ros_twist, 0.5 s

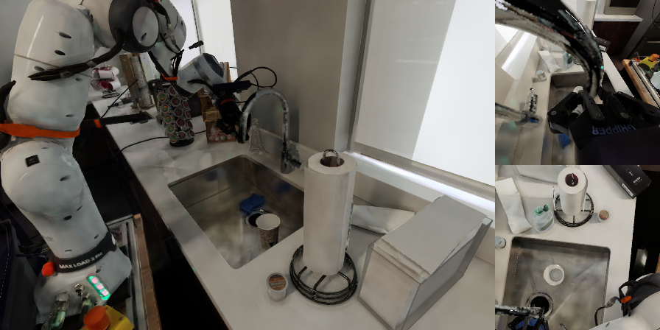R 504 171 232, 0 -82 -58, -100 -3 3, 29. Camera 197 -554 564, 35 80 -49, 89 -44 -9

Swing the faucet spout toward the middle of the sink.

twist: {linear: {x: 0.000, y: 0.013, z: 0.002}, angular: {x: 0.01, y: 0.00, z: -0.04}}
gripper: {position: 0.071}
